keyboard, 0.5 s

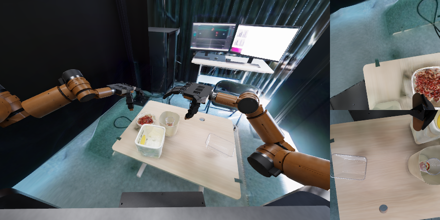R 112 433 501, -17 98 -13, 33 -7 -94, 150, tips -94 -47 166, -183 -206 117, -159 -230 112, -37 -90 43, -18 -109 35. L -236 511 648, 11 96 -26, -20 28 94, 151, tips -93 47 167, -182 207 116, -158 230 113, -37 90 42, -18 109 36. Base. Camera 697, 1 65 76, 100 -2 0

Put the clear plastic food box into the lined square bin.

R> d23 f12 s93 k29 q6 l3 x1 L> x1
